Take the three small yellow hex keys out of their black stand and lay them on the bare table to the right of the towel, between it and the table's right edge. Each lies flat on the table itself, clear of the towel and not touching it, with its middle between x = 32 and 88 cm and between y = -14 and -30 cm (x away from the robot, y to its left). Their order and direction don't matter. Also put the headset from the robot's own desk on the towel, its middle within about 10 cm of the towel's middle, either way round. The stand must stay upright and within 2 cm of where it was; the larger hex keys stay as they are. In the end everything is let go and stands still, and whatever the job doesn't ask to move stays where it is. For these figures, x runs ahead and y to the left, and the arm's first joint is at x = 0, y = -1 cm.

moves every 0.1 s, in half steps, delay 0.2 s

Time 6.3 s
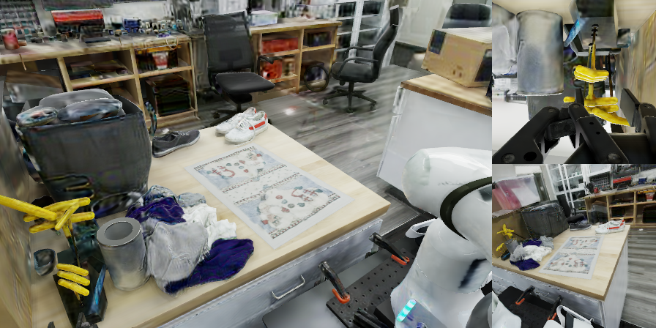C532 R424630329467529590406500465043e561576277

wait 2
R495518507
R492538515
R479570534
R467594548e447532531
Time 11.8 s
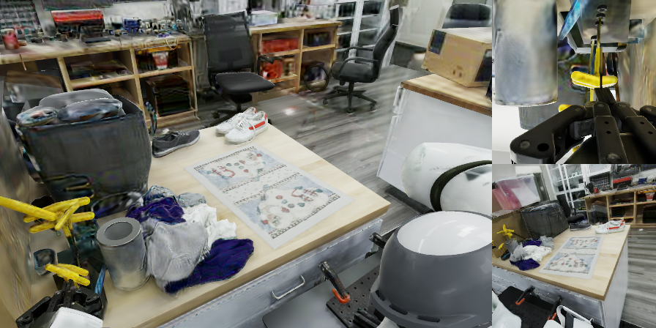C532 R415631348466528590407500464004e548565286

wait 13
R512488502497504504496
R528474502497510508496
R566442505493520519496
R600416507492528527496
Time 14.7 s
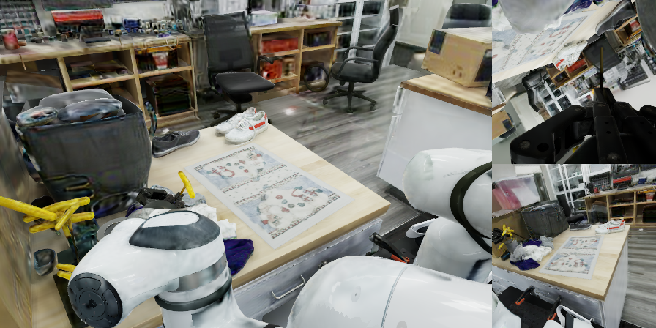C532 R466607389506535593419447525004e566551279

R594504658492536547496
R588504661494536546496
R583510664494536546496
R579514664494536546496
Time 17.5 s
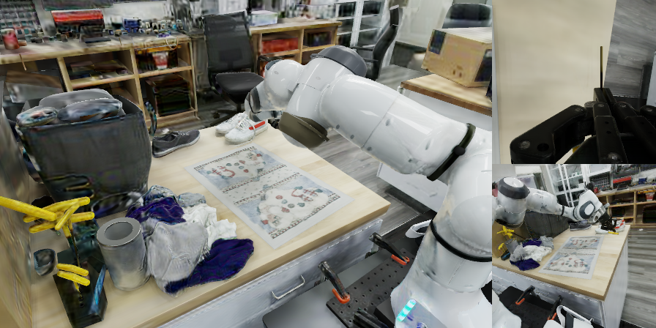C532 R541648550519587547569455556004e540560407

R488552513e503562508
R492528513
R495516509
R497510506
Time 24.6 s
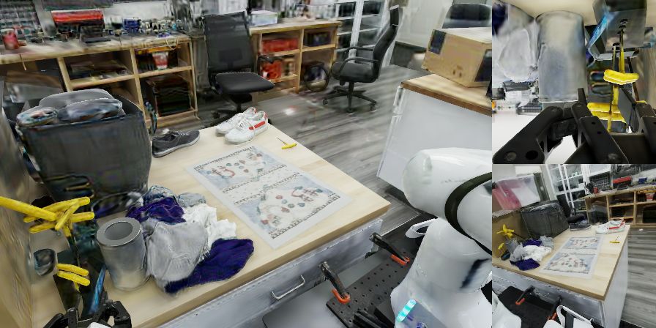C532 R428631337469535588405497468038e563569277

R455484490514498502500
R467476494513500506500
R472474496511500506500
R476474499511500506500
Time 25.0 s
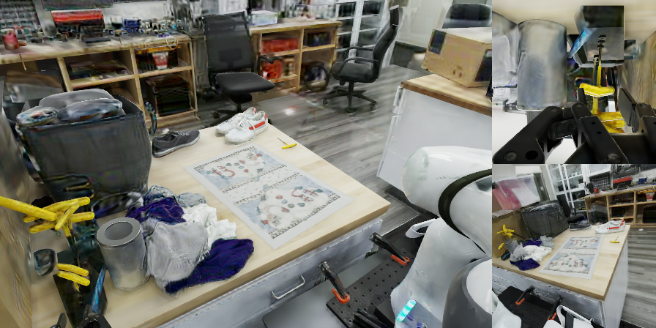C532 R424634335467535588406501465038e558570279

R476476501511500506500
R476480499509500507500
R478484495507498507500
R485488494505498507500
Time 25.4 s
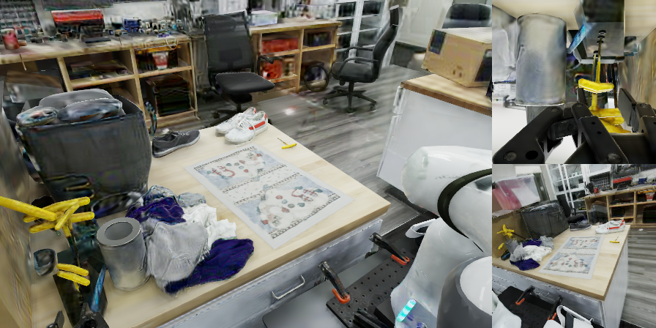C532 R423633336468532589406502465038e557570280

R493492495503498504500
R499494496
R502496498
R504496501
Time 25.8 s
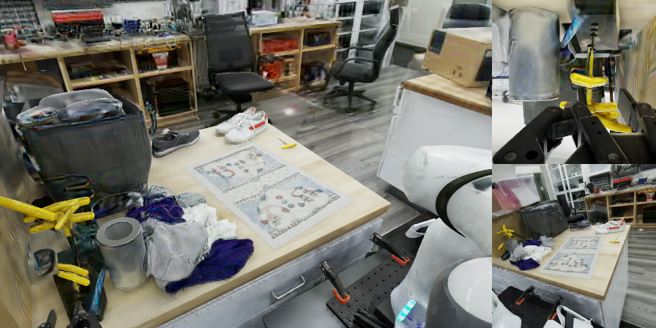C532 R420631335466530589406501465038e555571280

R504496501
R504498499
R504500499
R506500499
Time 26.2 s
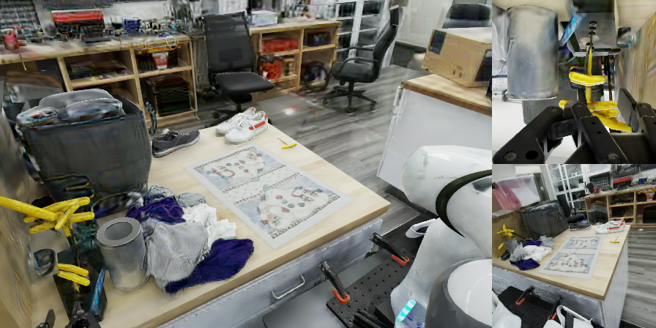C532 R420631335466529590407500464038e555572280

R506500501
R506500501
R506500503
R504500503
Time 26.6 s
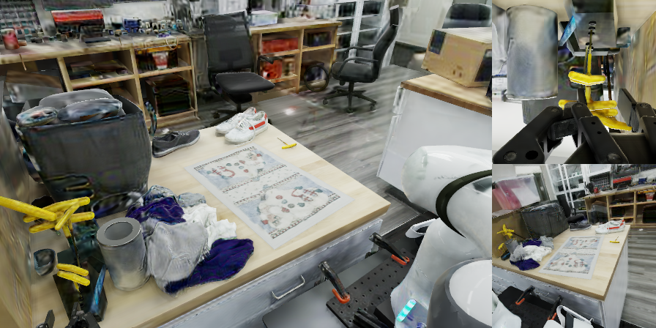C532 R420631335466529589407500464038e555572280

hold
hold
hold
hold
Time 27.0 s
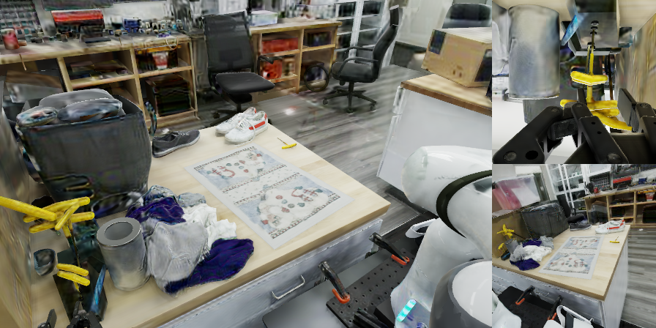C532 R420631335466529590406501465038e556572280

hold
R497518506
R494536511
R486568528
R478596542
R468598560e445538537
R457588569e438534544
R451562568
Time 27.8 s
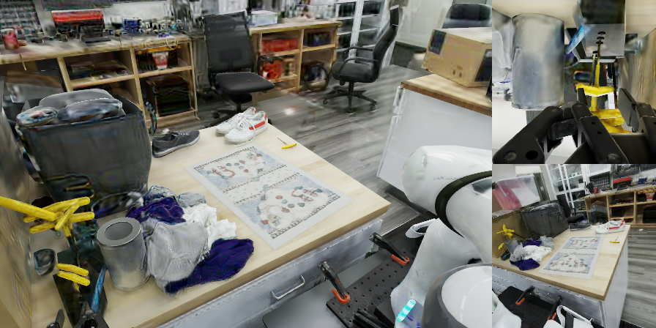C532 R421637339467528590406501466038e554574281

R450538562
R453522552
R458516545e453492536
R463514537e459488535
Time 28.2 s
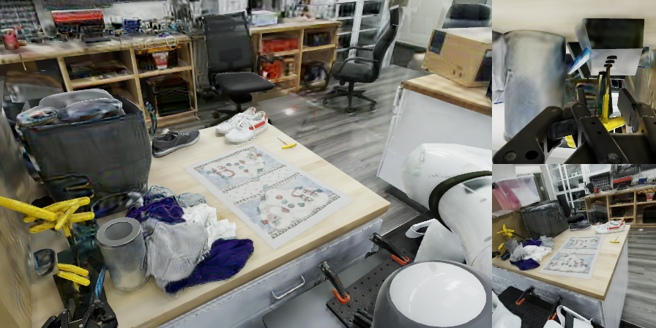C532 R417645351468528590406501466038e548578285

R468516530
R476518515494498499500
R479518503492498499500
R483516494492498499500
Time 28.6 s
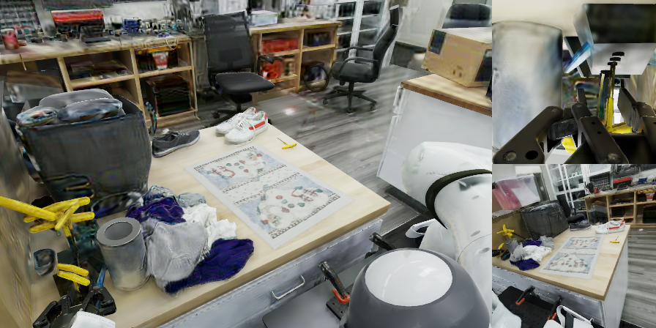C532 R414644358467526591406501466038e544578289

R485518492492498499500
R487518492492498499500
R487516494492498499500
R488514496494498499500
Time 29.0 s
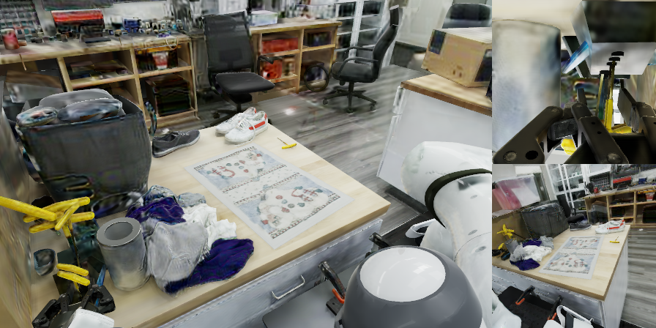C532 R413645358467526591406501465038e543578289

R490508499
R494504499
hold
hold
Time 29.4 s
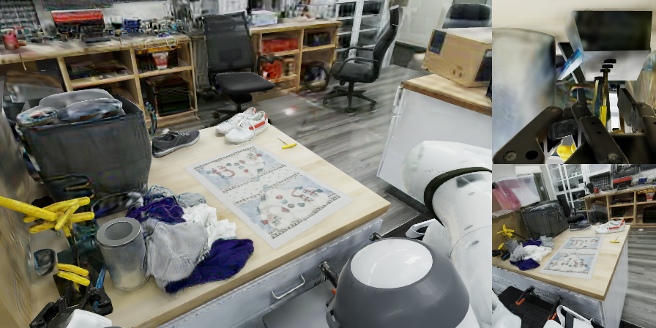C532 R412646358466529590406501465038e542577291

hold
hold
hold
hold
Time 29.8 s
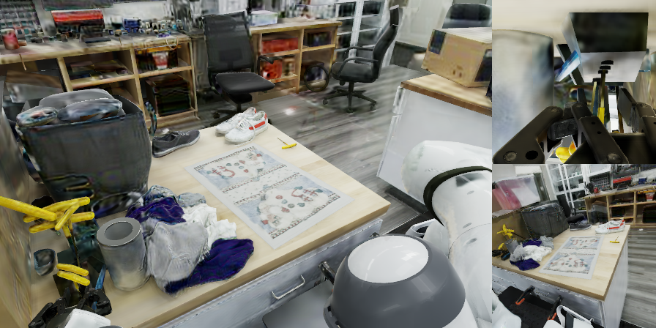C532 R411647357466529589407500464038e541577291

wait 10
R502498502500500500462
R502498502500500500462
R502498502500500500466
R500498502500500500476
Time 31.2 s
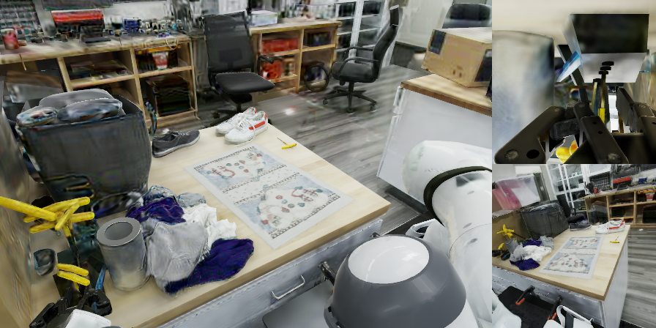C532 R412647357466529589407501465025e541577291

R500486500500500502485e496476503
R500474502500500500495e496468503
R502462500
R504456499
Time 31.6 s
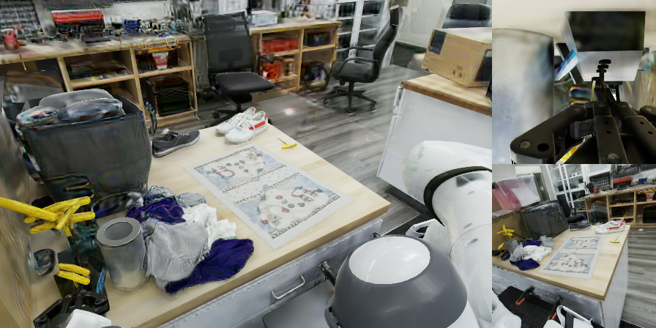C532 R411646358465528590407501464004e542576291

R510448487494504499500
R515442476
R518430470
R520422470
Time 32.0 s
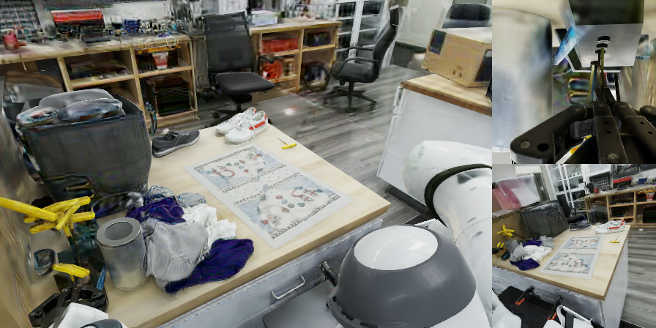C532 R411640357465527590407500464004e542572290

R520440483499504494497
R519462492499504494497
R516484502499504494497
R513494506499504494497
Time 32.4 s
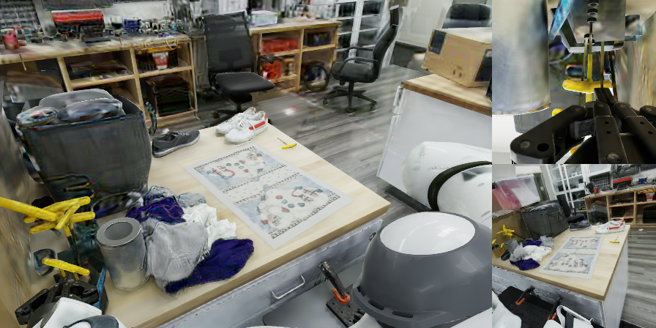C532 R412631352464528589407498463004e545567288

R511496506499504494497
R508494501499502494497
R506494499499502494497
R506496499
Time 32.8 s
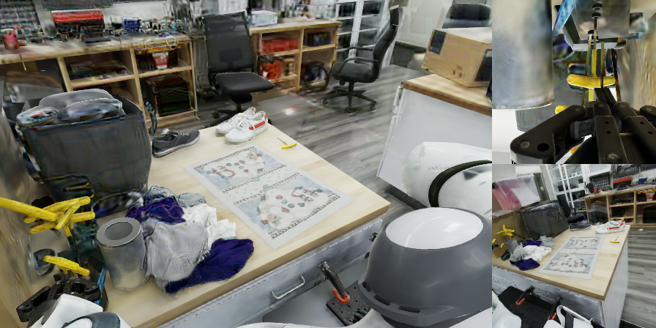C532 R413630353465528589407498464004e546566288

R504498497
R504504499
R502506498
R502506500
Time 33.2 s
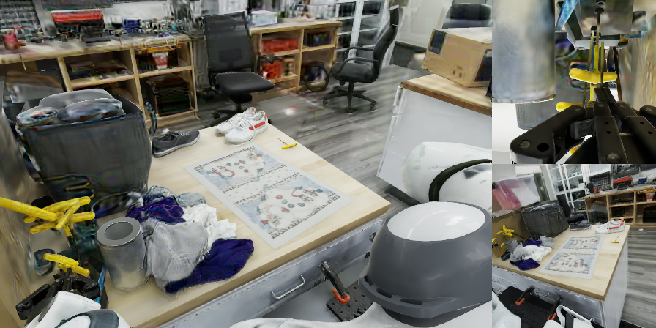C532 R413629353466529590407500464004e546564288

R500504502
hold
hold
hold
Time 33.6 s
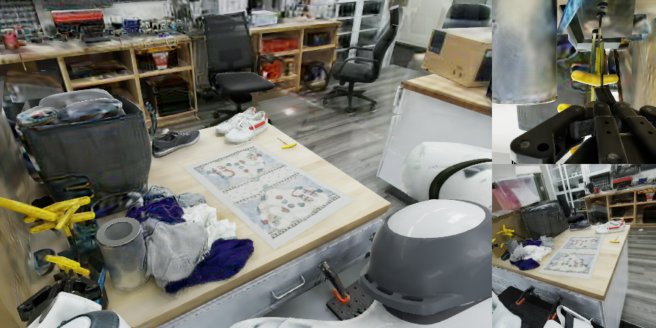C532 R414629353466529590406501465004e546563287

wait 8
R496500497
R513488496499504506497
R531476492499510510497
R568448489495520522497
R605426486494530529497
R639408498491538537497
R664404511488544543497
R673420551486548547497e607454452
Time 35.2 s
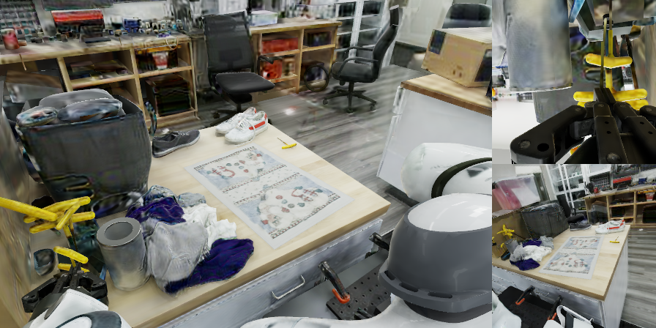C532 R421622352472527592404491473004e550560285

R670438585484548548497e596464460
R660456616483548550497
R652466633485548551497
R643476638487546551497
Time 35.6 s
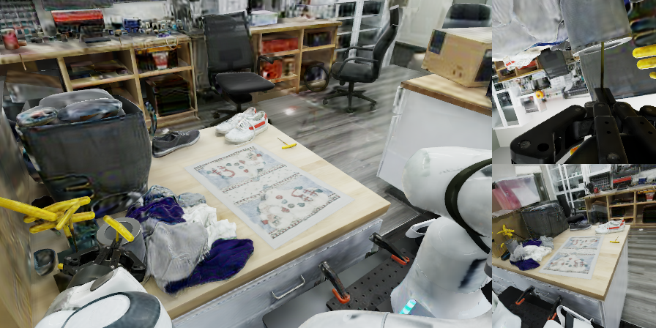C532 R446610361490528595405468500004e563552279

R636480635487544553497
R628486632485542554497
R624488631485540554497e521500491
R620494633487540557497e509504495
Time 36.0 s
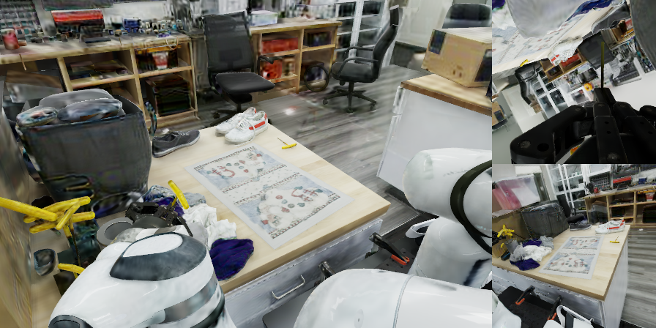C532 R467607384508532595418449524004e566549279

R616496634488540557497
R607498639493540556497
R600502642493540556497
R596506648493540556497
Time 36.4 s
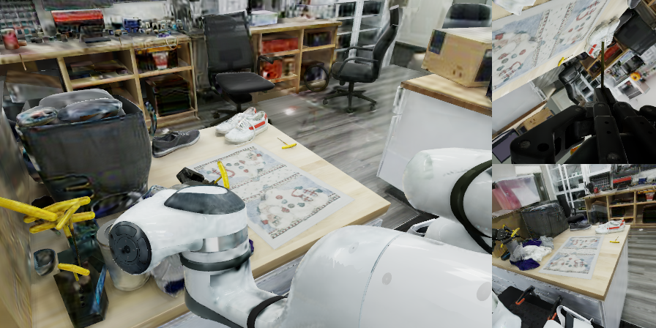C532 R484609402520540589435437543004e565548280

R591510649492540558497e432498540
R589516649492540558497e421494552
R585516648492540558497
R581520648495540556497
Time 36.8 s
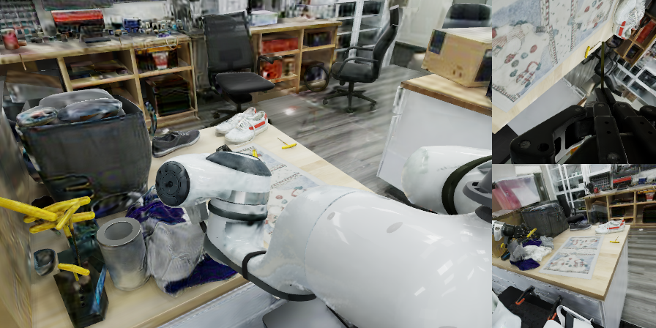C532 R501612424530549582461428557004e556547285

R579526648493540554497
R575534649493540554497
R573538649495540556497e410460648
R569540650495542556497e420458663
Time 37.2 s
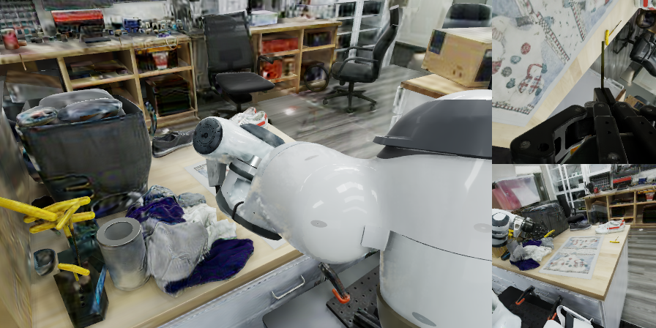C532 R516617447535559573490425565004e541544299

R565538654495540554497
R562534657495538552497
R562532661495538552497
R563530664495538552497
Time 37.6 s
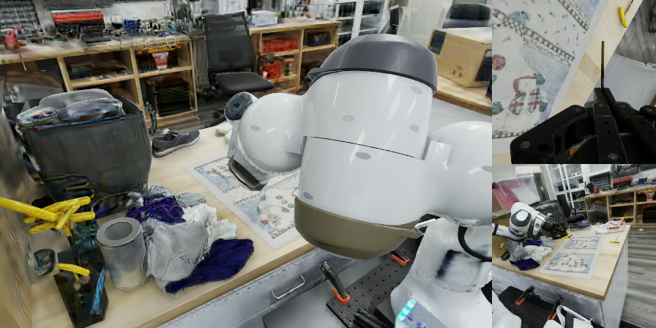C532 R531625469537570562521429567004e529538323

R563530666497538552497e505472706
R565530666497540550497e520486700
R567530666498540548497
R562546655498536544497
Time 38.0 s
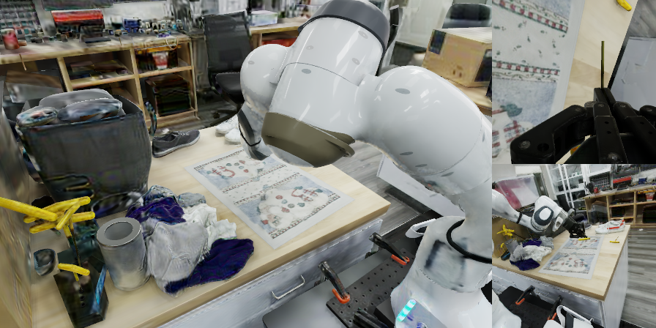C532 R545633491532580550550440563004e527533354

R558560643497534540497
R542582610498526532497
R529600585499520524497
R515608554500512514497e498588574
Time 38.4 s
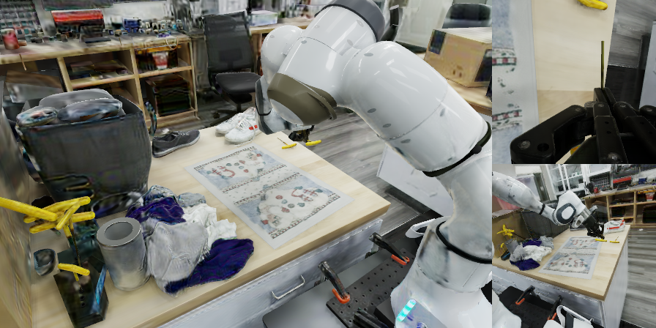C532 R558641515523588542574456552004e533534383

R509612536503506504497e483600550
R509598525
R509580521506502497497
R513550524506502497497
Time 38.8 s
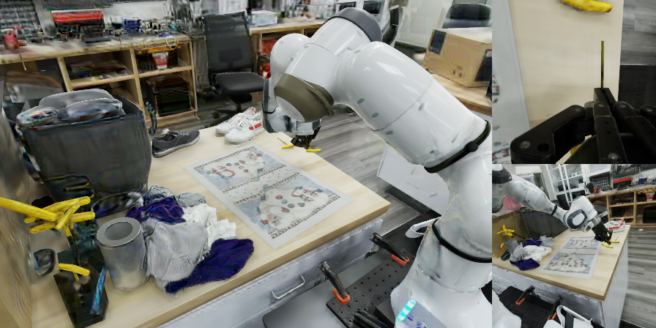C532 R559655519518591539579463549004e536540394

R517526524508502497497
R517510524508502499497
R516506520508502499497
R516506518508502499497
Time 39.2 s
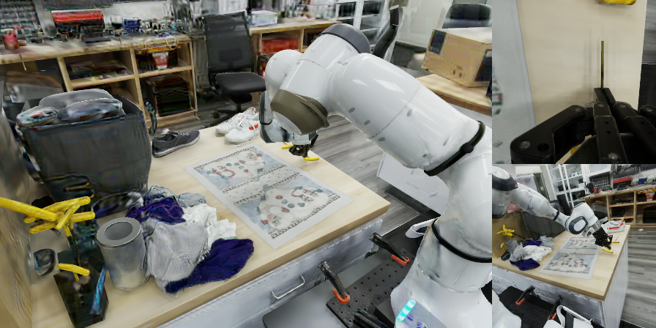C532 R558661520519590538578463550004e535546396

R516508514508502499497
R517508512506502497497
R513506510
R507504507
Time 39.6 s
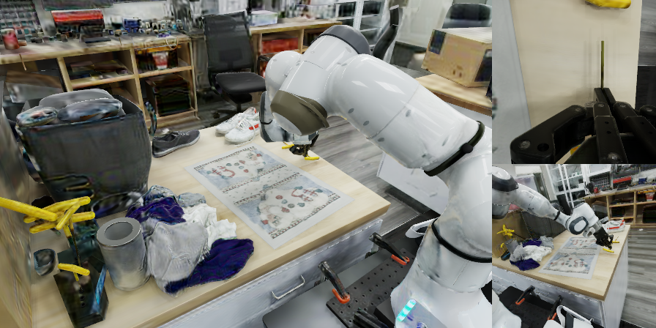C532 R559661521518590540579462549004e535547397

R503498504
R501494504
R500492502
R500492500
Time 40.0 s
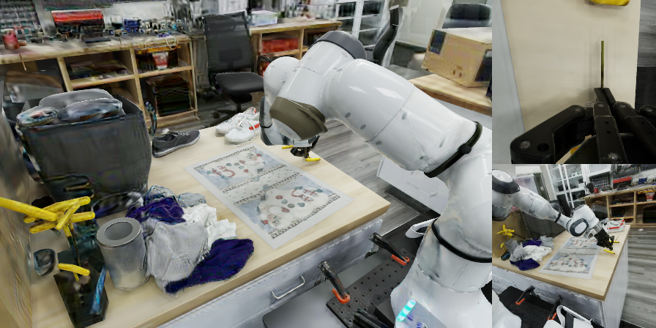C532 R560662522520589541578460548004e534549397

R501496496
R499500494
R497500492
R497500492
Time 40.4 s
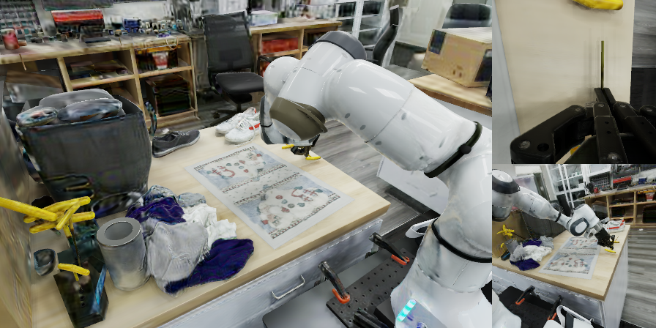C532 R560661523520589542578460547004e534549397

R499500492
R501500492
R503500492
R503502492
R503500494
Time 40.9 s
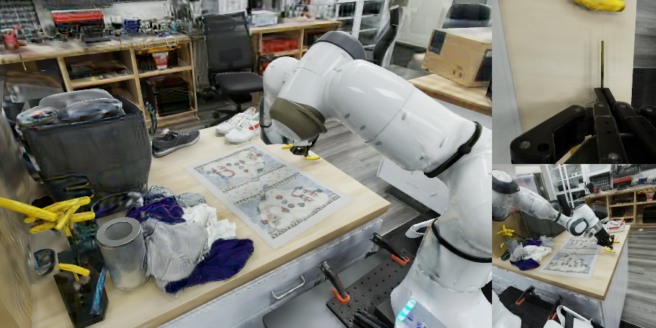C532 R560661523520589542578460548004e534549397

R501500496
hold
hold
hold
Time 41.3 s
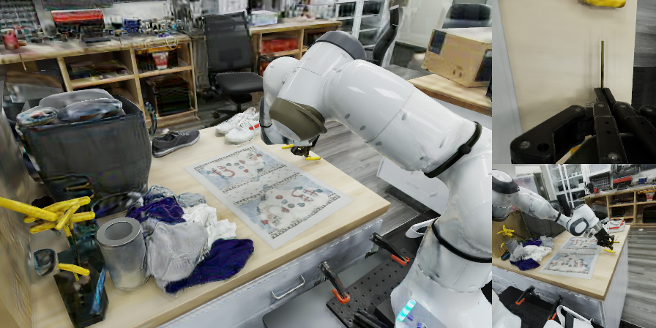C532 R560661522520589541578460548004e534549397

R500500500500500502516
R500500500500500502516
R498500500500500502514
R498500500500500502505
